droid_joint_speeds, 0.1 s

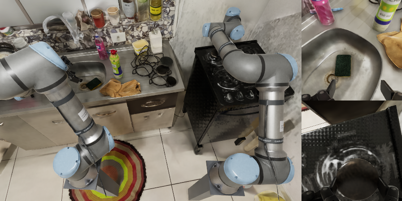R joints -86 -143 -50 -77 90 -83, 827 -437 250, 0 0 -100, 100 -5 0, 78. L joints -47 -115 -113 -39 57 84, 598 527 226, 40 -37 -84, -68 -73 0, 87. Camera -176 -10 1159, 54 3 -84, 4 -100 -2

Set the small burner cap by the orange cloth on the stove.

[0.00, -0.02, -0.03, 0.05, 0.00, 0.00, 0.56, 0.00, 0.00, 0.00, 0.00, 0.00, 0.00, 0.00]
